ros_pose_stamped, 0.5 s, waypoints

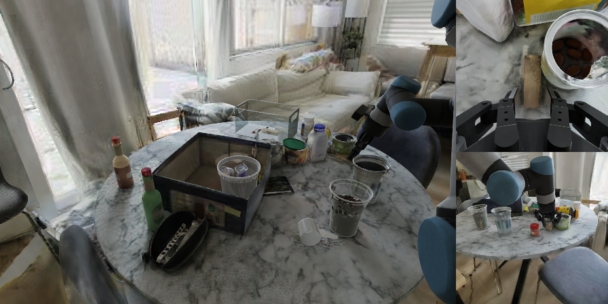R 556 -386 31, 36 10 -93, 26 -97 0, 36. Camera 107 520 520, 71 -53 -46, -61 -79 -3
pose: {position: {x: 0.5556, y: -0.3863, z: 0.0312}, orientation: {x: -0.974, y: -0.127, z: -0.187, w: 0.027}}
gripper: {position: 0.0363}

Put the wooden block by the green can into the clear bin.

pose: {position: {x: 0.5555, y: -0.3861, z: 0.0268}, orientation: {x: -0.974, y: -0.129, z: -0.186, w: 0.028}}
gripper: {position: 0.0361}
